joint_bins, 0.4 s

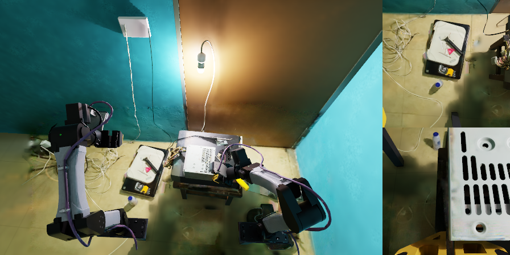R joints 24 86 36 -13 -39 -52, 228 -97 58, 6 71 -70, 100 -9 -1, 1. L joints 12 77 98 -83 6 10, 274 354 321, 48 0 -88, 1 -100 0, 93. Camera -112 8 999, 55 1 -83, 3 -100 1

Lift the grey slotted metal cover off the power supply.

127 116 139 105 127 127 0 122 116 100 153 150 139 95
